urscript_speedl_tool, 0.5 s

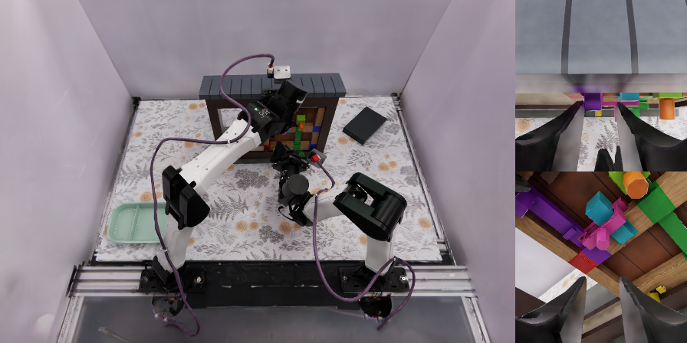R 65 764 553, 12 -13 98, 72 70 1, 29. L 43 668 609, 2 50 87, 100 -3 -1, 30. Camera 949, -2 86 51, 100 2 0

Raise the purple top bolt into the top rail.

speedl(in_tool([-0.001, 0.000, 0.000, 0.00, 0.00, 0.00]), a=5) # right
rq_move(173) # right
speedl(in_tool([0.014, 0.002, -0.047, -0.01, 0.00, 0.01]), a=5) # left
rq_move(174) # left
